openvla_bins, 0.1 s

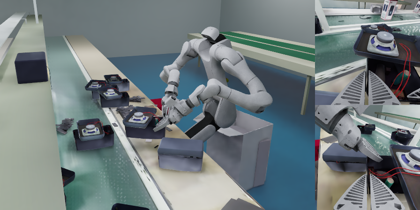R 52 89 1799, -18 82 -55, -98 -13 12, 6. L -10 133 1715, -74 57 35, 9 -43 90, 5. Camera 869, 0 -94 -34

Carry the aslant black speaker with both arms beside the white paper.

136 132 135 128 128 128 0 136 132 135 127 126 128 0
